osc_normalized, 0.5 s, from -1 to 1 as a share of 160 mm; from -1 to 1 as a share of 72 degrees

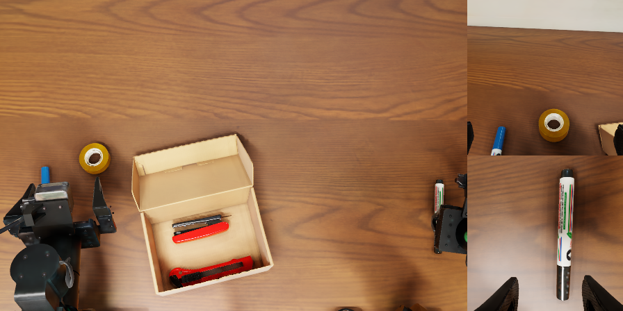R 195 -352 81, 37 0 -93, -11 -99 -4, 41. L 232 275 157, 95 12 -29, 11 -99 -6, 93. Camera 24 36 908, 33 -3 -94, 0 -100 3

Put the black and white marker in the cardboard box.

[0.003, 0.001, 0.001, -0.001, -0.003, 0.002, 0.10, 0.000, 0.000, 0.000, 0.000, 0.000, 0.000, -0.99]
